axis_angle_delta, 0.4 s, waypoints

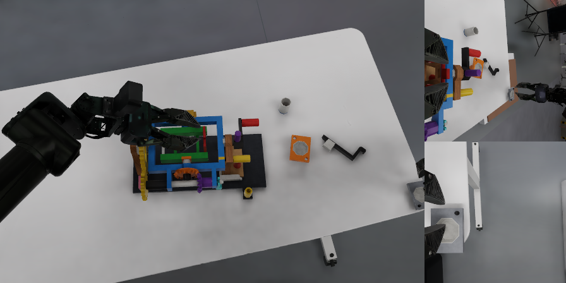R 352 -600 52, 0 -7 -100, -100 0 0, 28. L 520 -58 210, -11 -86 -49, -99 13 0, 27. Camera 149 -28 1099, 36 -7 -93, -18 -98 0

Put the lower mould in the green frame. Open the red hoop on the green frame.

right position: 0.1 -0.1 -2.0; rotation: 0.40 -0.49 0.78 0.1; gripper: 2.6
left position: -0.2 -1.2 -0.8; rotation: 0.78 0.63 0.03 0.4; gripper: 2.8
